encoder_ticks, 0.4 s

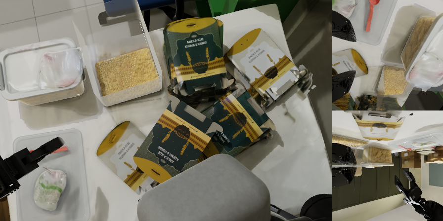R joints 54 -32 18 -124 96 -10 -29, 175 -22 149, 68 73 -2, 1 2 100, 4. L joints 75 74 62 -124 138 42 28, 327 302 179, 35 -43 -83, 19 -84 52, 59. Camera 147 35 1136, 21 -5 -98, -23 -97 0
2664,1681,2252,638,3142,1939,1716,4,2902,2894,2755,642,3617,2523,2367,59

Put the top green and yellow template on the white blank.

2549,1838,2393,737,3262,1941,1811,0,2902,2894,2755,642,3617,2523,2367,60
